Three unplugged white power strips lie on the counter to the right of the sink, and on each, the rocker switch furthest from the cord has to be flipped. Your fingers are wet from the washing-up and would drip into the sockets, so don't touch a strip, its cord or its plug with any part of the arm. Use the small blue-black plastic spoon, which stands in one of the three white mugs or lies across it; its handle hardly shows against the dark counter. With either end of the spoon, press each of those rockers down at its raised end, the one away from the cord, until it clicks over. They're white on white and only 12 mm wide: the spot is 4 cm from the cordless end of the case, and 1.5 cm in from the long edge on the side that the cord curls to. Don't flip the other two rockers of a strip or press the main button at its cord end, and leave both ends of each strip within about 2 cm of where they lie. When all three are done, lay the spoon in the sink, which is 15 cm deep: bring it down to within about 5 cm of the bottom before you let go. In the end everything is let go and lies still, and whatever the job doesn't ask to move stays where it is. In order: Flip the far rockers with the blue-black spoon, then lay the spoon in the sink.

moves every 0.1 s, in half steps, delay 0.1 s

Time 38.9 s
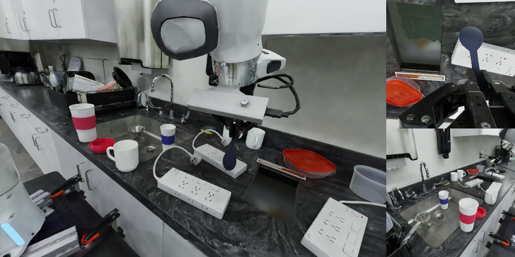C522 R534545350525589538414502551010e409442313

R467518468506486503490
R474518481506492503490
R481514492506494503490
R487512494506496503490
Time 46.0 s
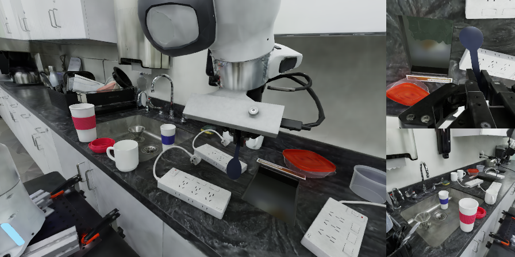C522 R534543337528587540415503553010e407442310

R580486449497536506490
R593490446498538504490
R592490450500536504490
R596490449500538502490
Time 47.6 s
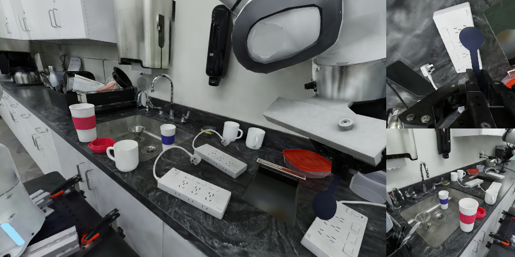C522 R577543310545588513468502595010e437453326

R581518461502528502490
R572522466502522502490
R557528476502516502490
R544526485502510500490
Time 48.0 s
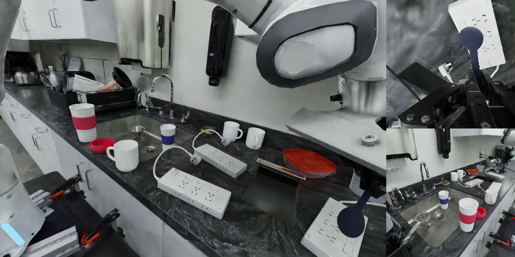C522 R586547304546588507480503598010e446460328

R533522494504506500490
R528516497504504500490
R524508499
R524504499
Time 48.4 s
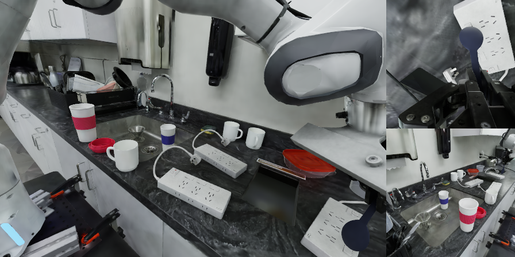C522 R589553302546589505482503598010e450464329

R522502499
R522502499
R522504499
R520498500
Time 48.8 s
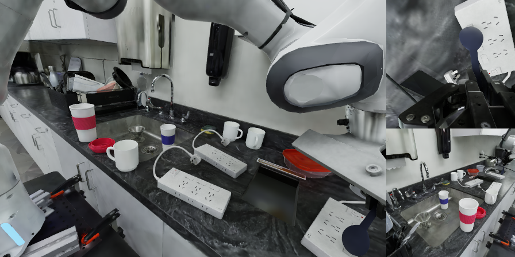C522 R590555302545589505483503599010e452465329

R518494502
R516488502
R516486504
R516484504
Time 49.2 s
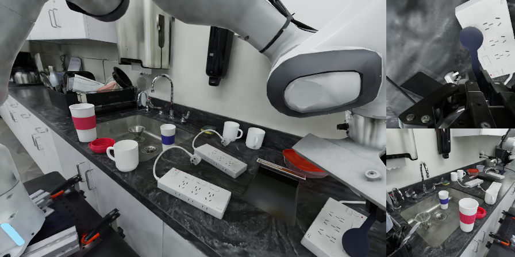C522 R590557302545589505483503599010e453466329

R514486504
R512488501
R508492501
hold
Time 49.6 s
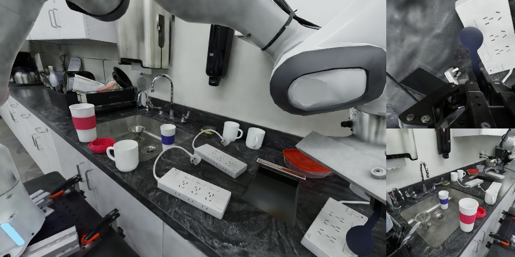C522 R592555302547588506483502599010e453466328

hold
R496504504
R496504504
R496502502
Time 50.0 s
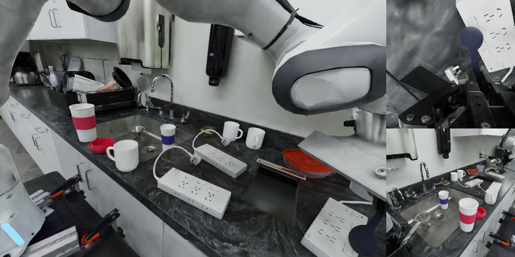C522 R593555302547588506483502599010e453467328

hold
hold
hold
hold
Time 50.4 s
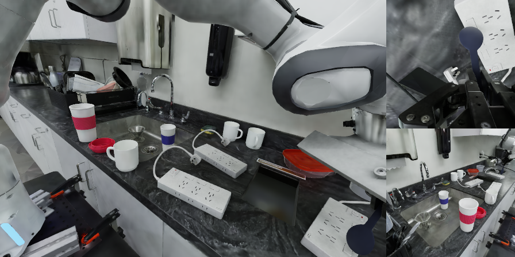C522 R592555302546588507483502598010e453467328

R496500500
R492502499
R488506501
R486508500
R486508500
R486508500
R486506500
R488504503
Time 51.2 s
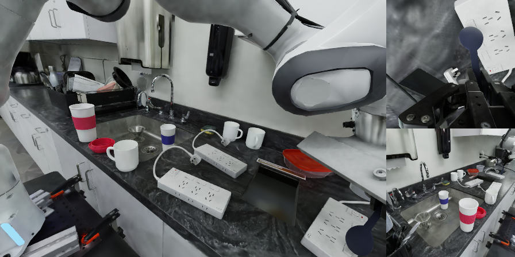C522 R592556302546589507483502599010e453467328

R490502503
R492498503
R494494503
R496494504
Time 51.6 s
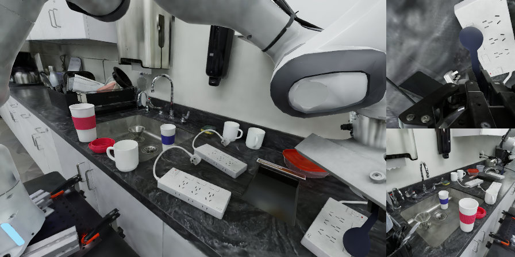C522 R591557302545589506483501599010e453466328

R496494504
R498496502
hold
hold
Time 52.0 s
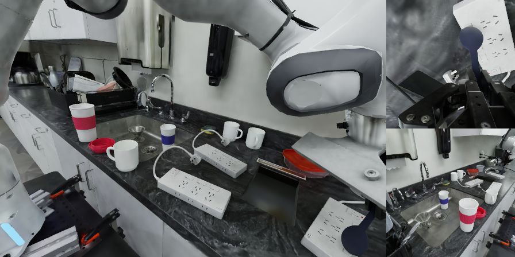C522 R590556303546589506483502599010e452466328

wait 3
R504502498
R504506498
R502510498
R500516496
R500516496
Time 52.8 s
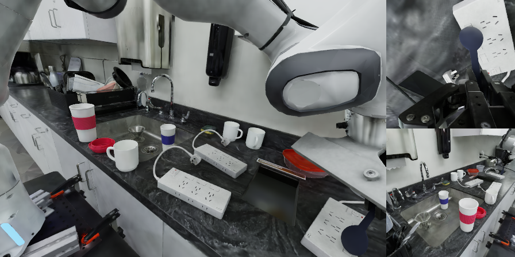C522 R590556302546588507483502599010e452465328

R498518496
R498520498
R498522498
R498520498
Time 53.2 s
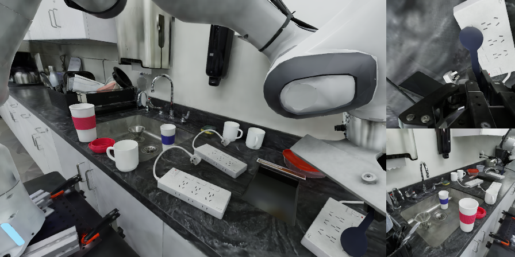C522 R590557302546588507483502599010e452465328

R498518500
R498516498
R498516498
R498516498
R498516498
R498516498
R498516498
R498516498
R498516498
R498516500
R498516500
R498516500
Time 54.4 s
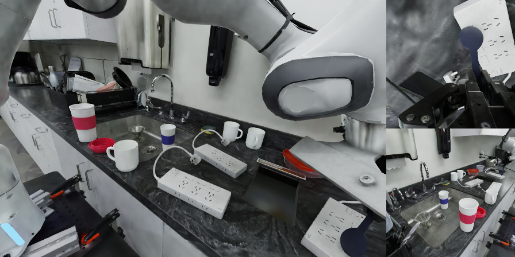C522 R590557302547588506483502599010e452465328

R498490500
R498466500
R496428500
R496390502
R471376521501504508490
R447376540502508514490
R425414558504510519490
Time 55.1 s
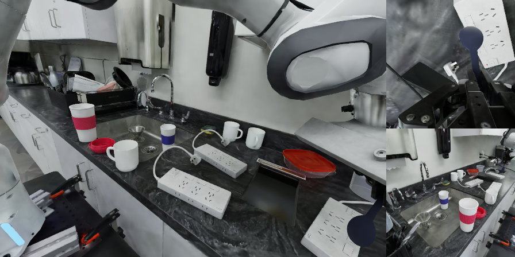C522 R589547303547588507483502598010e448462327

R412454564504512521490
R402486561504514521490
R421498537502512516490
R421498535500512516490
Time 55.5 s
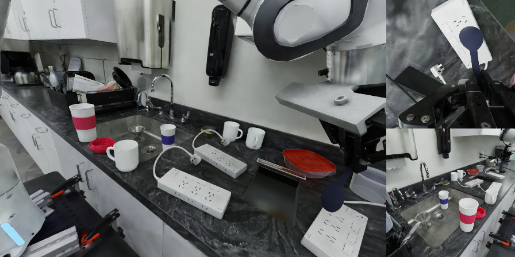C522 R580540314541591507486498599010e440455328

R420494535500512518490
R413492542502514518490
R430488534502512516490
R428486534502512514490
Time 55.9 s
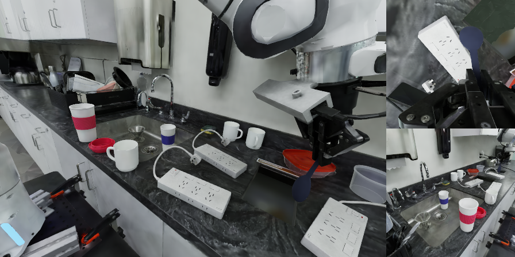C522 R571542321535593507489497599010e434452329

R424488534502512516490
R415490541500514518490
R430486528500512514490
R430486532500512514490
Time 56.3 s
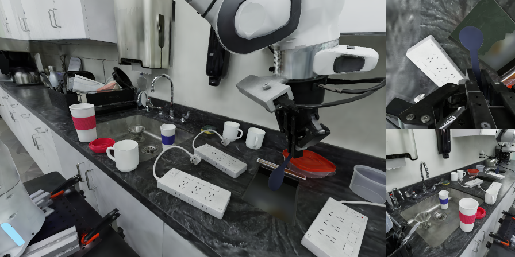C522 R562544329529595507493495600010e428449328

R426488532500514516490
R417490537502516518490
R435486525500514514490
R433486527500514514490
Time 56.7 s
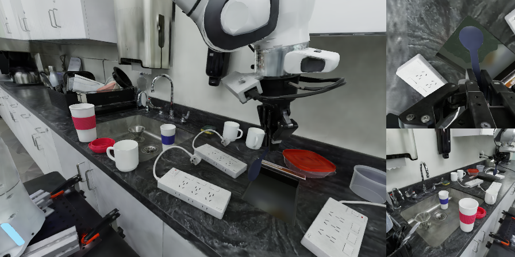C522 R552545337523597508496493600010e424447326

R428486528500514514490
R421490537500516516490
R437486527500514514490
R436486529500514514490
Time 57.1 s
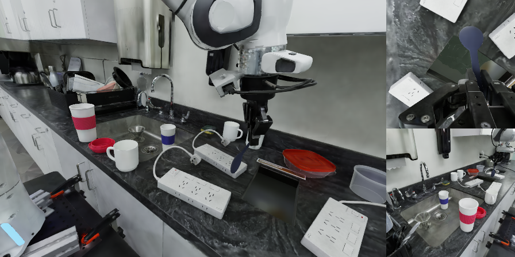C522 R543546344518598509500491600010e419445323

R432488529498514514490
R425490536498516516490
R441488525499514512490
R439486527498514514490
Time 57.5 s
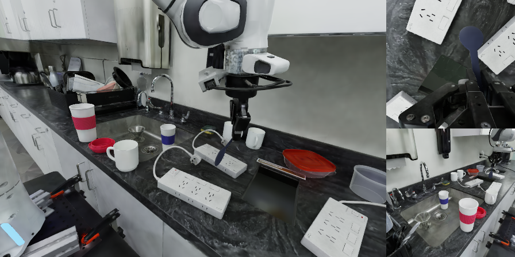C522 R534547352512599510504490599010e416444321

R435488527498516514490
R428488534498516516490
R443486522497514512490
R441488523496514514490
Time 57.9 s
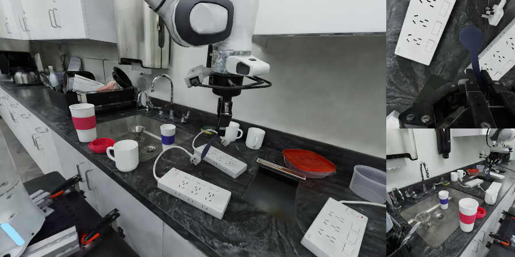C522 R525548360506599511508488599010e413443319

R439488525496516514490
R430490532496516516490
R447488522497514512490
R445488526496516514490
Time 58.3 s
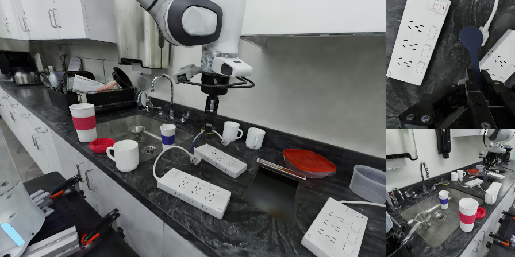C522 R516549367500599512512488599010e411443318

R441490527498516514490
R431492536498518516490
R446490528500516514490
R442488532500516514490
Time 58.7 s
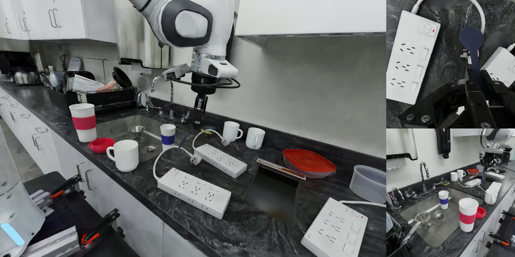C522 R507550374495599512516489598010e410442317

R440488535500518516490
R431490544502518518490
R446488532500516514490
R446490534500516514490
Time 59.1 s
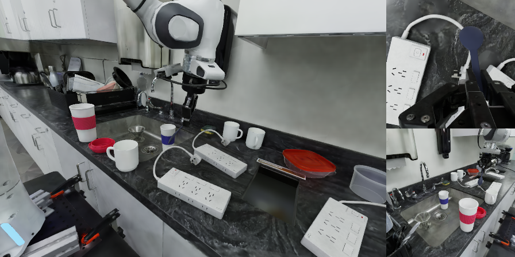C522 R498551381489598514520489597010e408442317

R442490536500518516490
R431490544500520518490
R446488532500516516490
R446490536500516516490
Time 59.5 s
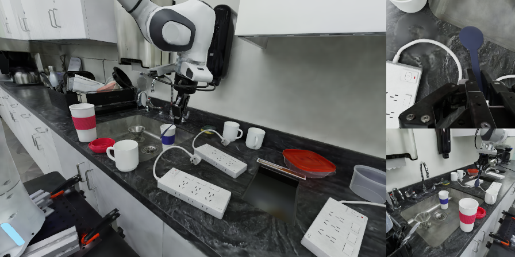C522 R489552388484597515524489596010e407442317

R443490538500518516490
R434492547500518518490
R448490534498516516490
R446492536498516516490
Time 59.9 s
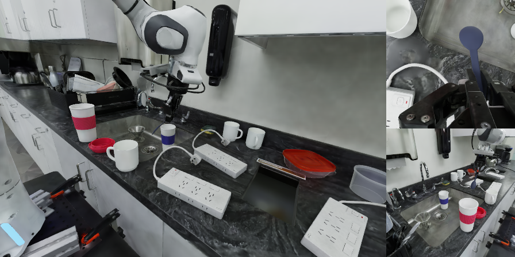C522 R480554396479596518528489595010e407442318

R445496540500518518490
R436500547500518520490
R452500535498516516490
R454508537498516516490
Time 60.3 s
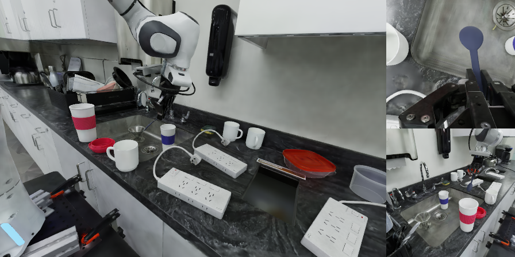C522 R471555403473594520532489594010e406442319

R455516543498518518490
R450524553498518520490
R467520543496516514490
R471530545497516512490
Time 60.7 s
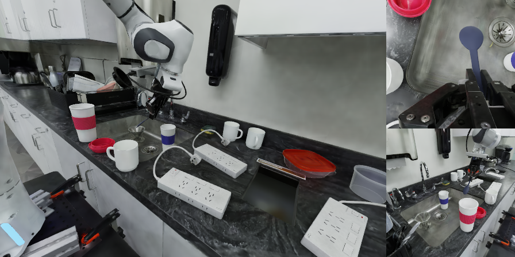C522 R463557408467591523536490593010e406442321

R472538549497516512490
R465546556498518514490
R477536544497516510490
R481544544497514510490
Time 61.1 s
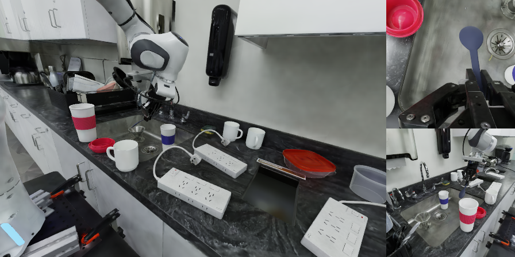C522 R454563416461589525541492591010e407443326

R481550546497514510490
R476558554499514512490
R485548543497510508490
R487554543497510508490
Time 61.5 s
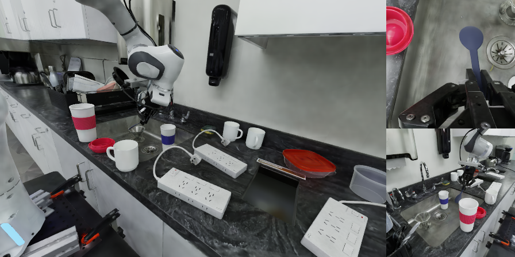C522 R448570421458586527545494589010e409444333

R489560547499510510490
R486566555501512510490
R497554546501510508490
R498558550499508508490
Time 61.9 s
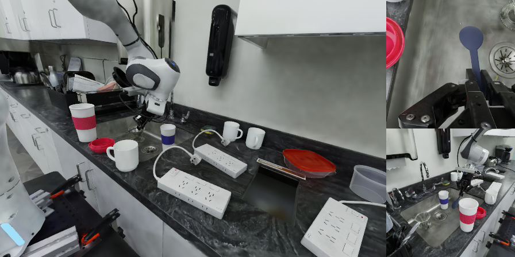C522 R442579425454584529548496587010e411447340

R496560556501508508490
R491568563501510510490
R498556554499508508490
R498564552499508508490
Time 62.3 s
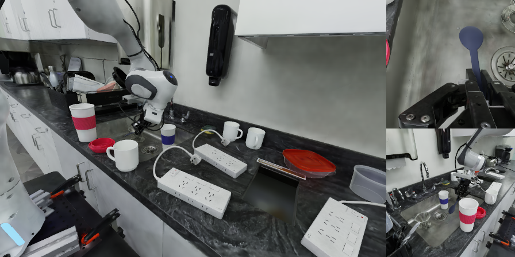C522 R439587430452582531551497586010e412450347

R498568554501508508490
R493574558501508510490
R492582555501508508490
R496582550500506504490
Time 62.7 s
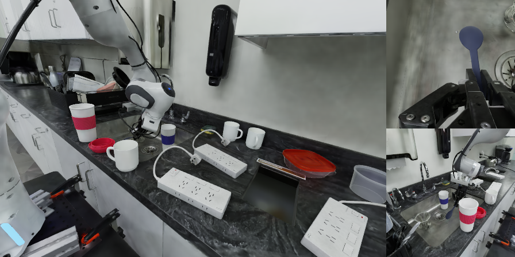C522 R434598435449580532553500585010e415456357

R503576545
R510552537
R514540536
R514532534
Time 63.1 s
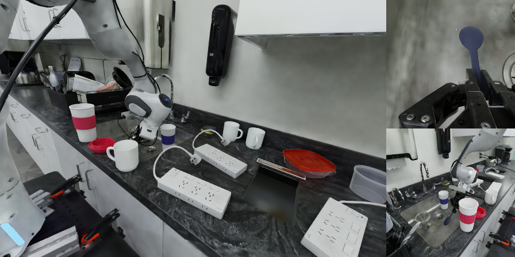C522 R430608437448579532554501584010e417462364

R514528534
R513528532
R515526530
R515524528
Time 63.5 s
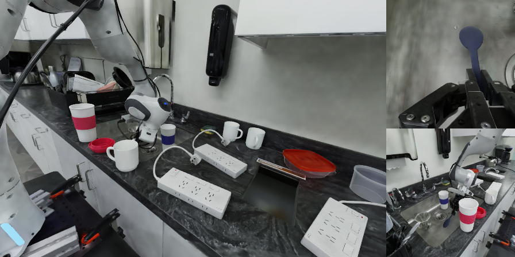C522 R429613439448579532554501584010e418464367

R517522528
R515520528
R517518528
R517514526
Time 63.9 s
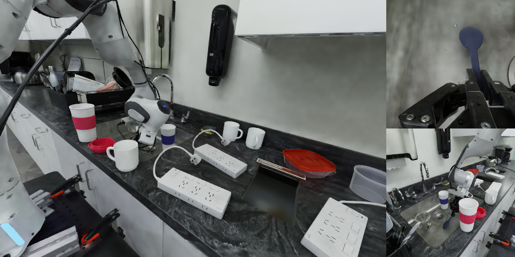C522 R428616439448579532554501584010e418466369

R519508524
R519504524
R519502524
R519500524
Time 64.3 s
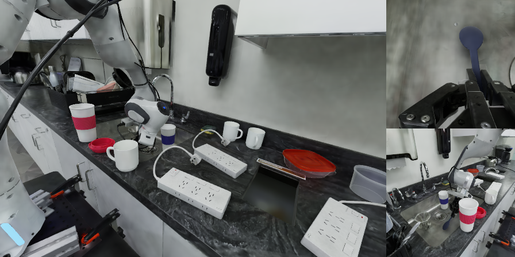C522 R428617439448579532554501584010e418467370

R520502522
R518502520
R513502514
R505502507
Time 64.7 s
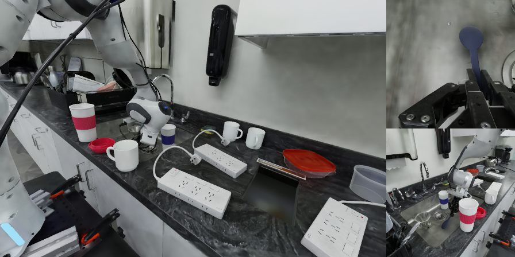C522 R431617442449579533554499584010e419468371

hold
R494498499
R494496499
R494494499
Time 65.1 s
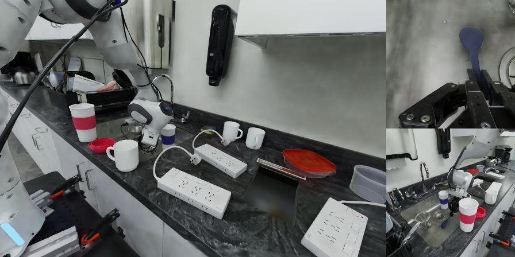C522 R431618443449579534555500583010e420469371

R494494497
R496496498
R498496498
R498496498
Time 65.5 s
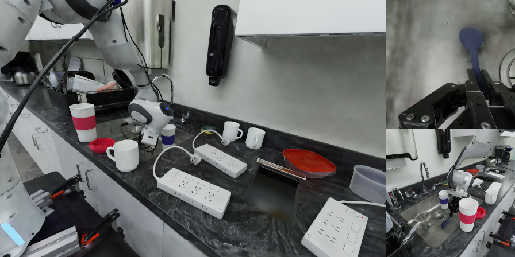C522 R431618443449579534555501583010e420469371

R500496498
R500496498
R500496498500500500522
R500496498500500500522
R500496498500500500521
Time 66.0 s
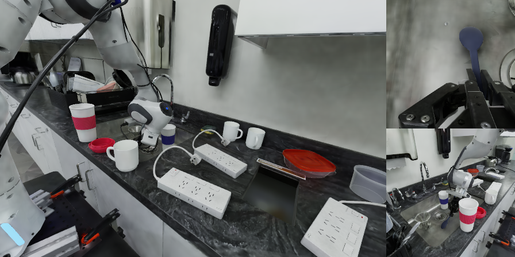C522 R431617443448579534555501583015e420469371

R500496498500500500512
R500496498
R500498496
R500498496
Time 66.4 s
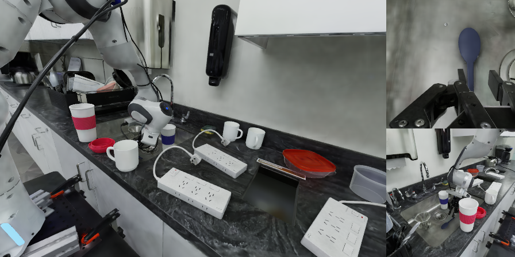C522 R431617443448579534555501583031e419469371

R500500496
R498500496
R498500496
R498500496
R498500496
R509472489
R522446482
R535404474500498500511
R544370467500498500511
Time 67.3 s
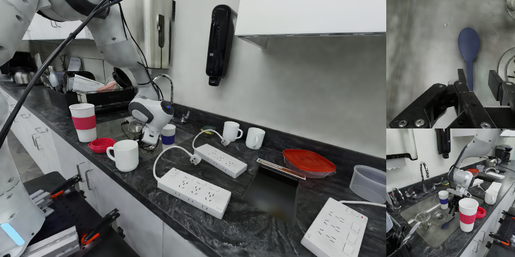C522 R433614442448579534556501583033e419467369

R538348468500498500522
R532336469500500500514
R521334472500500500526
R517336474500500498517
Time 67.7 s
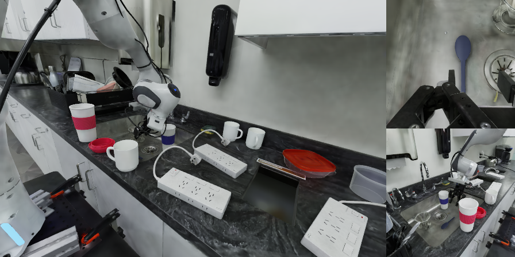C522 R439593439448578534555501584055e416456357

R517340474500500498527
R519342474500500498521
R514390479500500498511
R512438485
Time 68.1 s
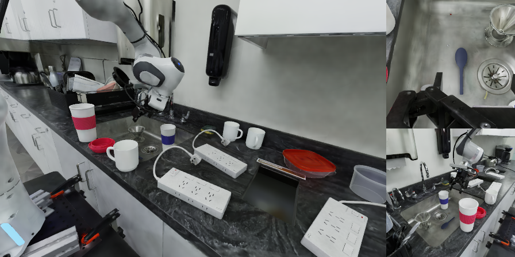C522 R441569436448578534555500584083e412448343

R507482489
R505506493
R506512497
R510510501
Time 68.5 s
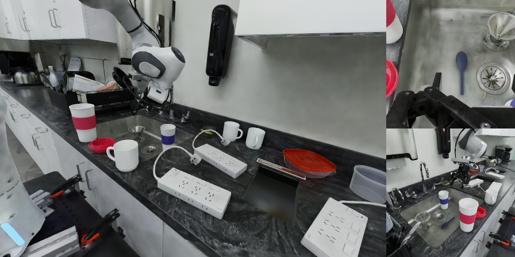C522 R441563435448578535555500583084e410445337

R512506503
R511506505
R509504507
R507504509
